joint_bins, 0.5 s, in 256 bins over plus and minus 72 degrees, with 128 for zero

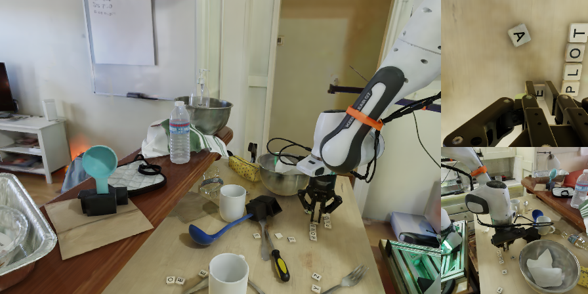R joints -5 0 -29 -160 4 161 -128, 310 -211 23, 0 2 -100, -100 0 0, 17. Camera 402 592 527, 26 -90 -35, -96 -29 4

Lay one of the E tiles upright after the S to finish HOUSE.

129 127 128 127 127 128 130 20
